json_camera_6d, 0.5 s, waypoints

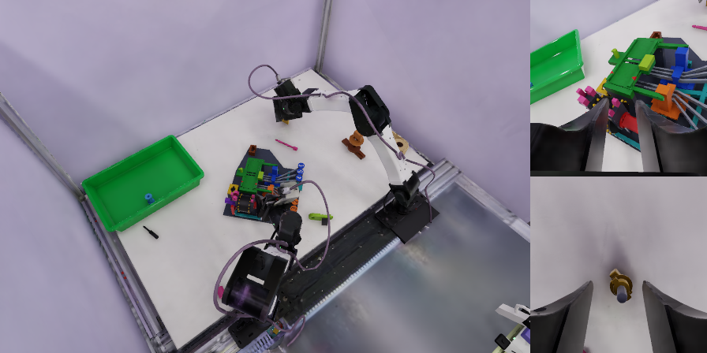R 84 -253 1386, -16 -17 97, 97 -20 13, 55. L -7 62 1048, -37 -75 54, 88 -11 46, 33. Camera 1055, 0 -55 -83
{"right": {"position": [0.084, -0.253, 1.386], "rotation": [-0.171, -0.965, -0.199, 0.971, -0.199, 0.129], "gripper": 0.055}, "left": {"position": [-0.007, 0.062, 1.048], "rotation": [0.286, -0.651, -0.703, 0.883, -0.107, 0.457], "gripper": 0.033}}

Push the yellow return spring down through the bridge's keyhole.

{"right": {"position": [0.084, -0.254, 1.386], "rotation": [-0.171, -0.963, -0.208, 0.972, -0.200, 0.127], "gripper": 0.000}, "left": {"position": [-0.007, 0.062, 1.048], "rotation": [0.285, -0.650, -0.704, 0.883, -0.108, 0.456], "gripper": 0.032}}
